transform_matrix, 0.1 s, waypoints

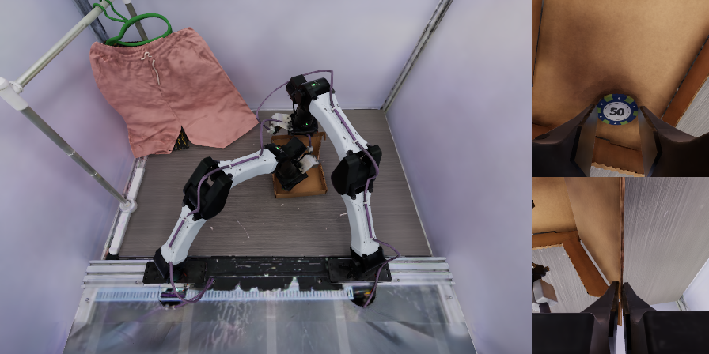R 451 -160 175, 20 2 -98, 98 9 20, 1. L 326 -88 24, 17 -37 -91, -91 -43 0, 39. Camera -116 -7 855, 49 1 -87, -1 -100 -1
right matrix: -0.089 0.975 0.203 0.451 0.996 0.087 0.018 -0.160 0.000 0.204 -0.979 0.175; gripper: 0.001
left matrix: 0.390 -0.905 0.170 0.326 -0.828 -0.425 -0.366 -0.088 0.404 0.002 -0.915 0.024; gripper: 0.039

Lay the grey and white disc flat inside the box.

right matrix: -0.090 0.977 0.192 0.451 0.996 0.089 0.016 -0.160 -0.002 0.193 -0.981 0.175; gripper: 0.000
left matrix: 0.391 -0.905 0.166 0.326 -0.831 -0.425 -0.360 -0.088 0.396 0.003 -0.918 0.020; gripper: 0.035
